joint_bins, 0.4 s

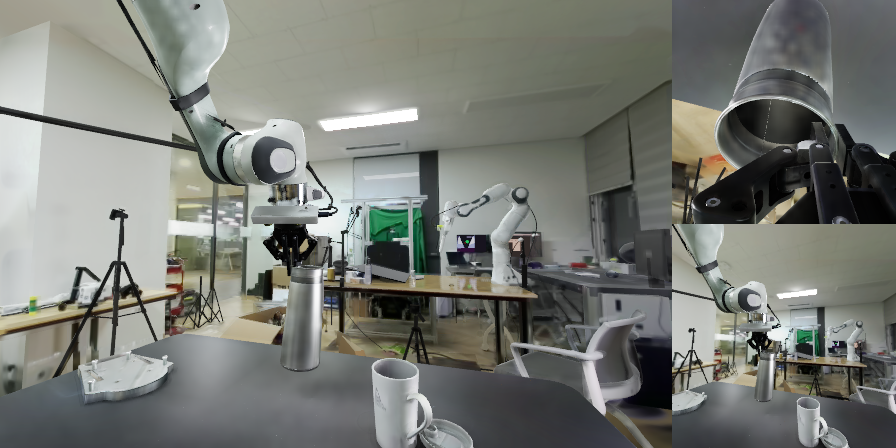R joints 3 14 2 -118 12 150 -28, 659 78 290, 31 13 -94, -39 92 0, 8. Camera 88 -305 353, 90 42 8, 42 -91 0

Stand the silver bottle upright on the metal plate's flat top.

129 121 145 129 142 110 74 0
